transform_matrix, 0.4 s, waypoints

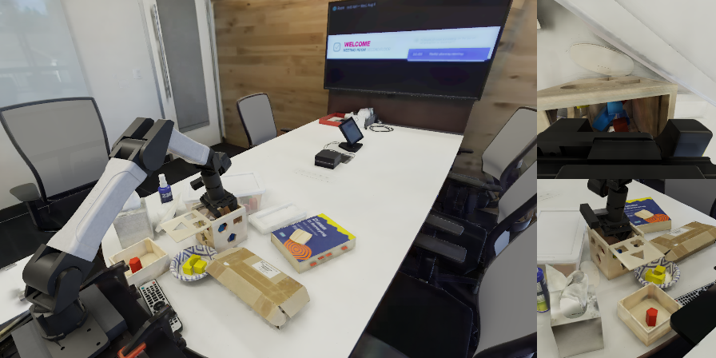R 504 103 96, 22 5 -97, 96 -21 21, 45. Camera -10 -493 640, 70 56 -45, 62 -79 -2
matrix: 0.190 0.957 0.221 0.504 0.977 -0.206 0.053 0.103 0.097 0.206 -0.974 0.096; gripper: 0.045

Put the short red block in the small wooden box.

matrix: 0.196 0.958 0.208 0.500 0.976 -0.210 0.050 0.102 0.092 0.193 -0.977 0.070
